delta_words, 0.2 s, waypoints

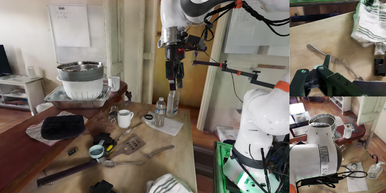R 131 185 538, 12 96 -25, -48 -17 -86, 87. Camera 548, 2 38 93, 100 -4 0

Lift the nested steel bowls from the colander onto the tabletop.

R left 10 up 6 away 8 ccw 1 close 38
